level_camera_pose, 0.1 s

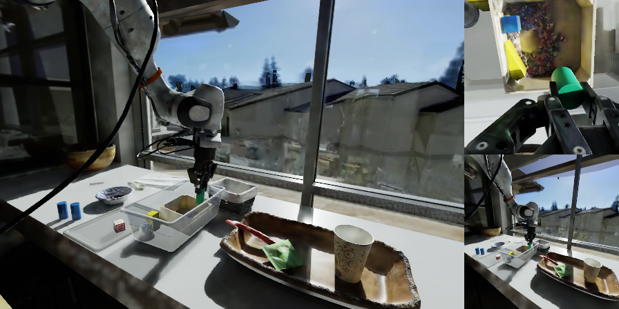R -102 297 748, -11 99 4, 50 2 86, 30. Camera 435, 0 22 97, 100 -2 0
R475574437489599504550502586030

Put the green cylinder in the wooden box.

R474586439489599504550502586000
